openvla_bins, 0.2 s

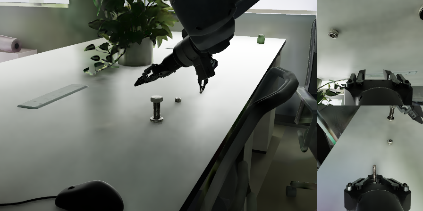R 154 -62 1321, -15 90 -41, -98 -7 21, 9. L -52 -71 1152, -66 37 66, -62 24 -75, 47. Camera 355, 0 -95 -31

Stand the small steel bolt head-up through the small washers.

127 127 127 128 128 128 0 128 128 128 128 128 128 118
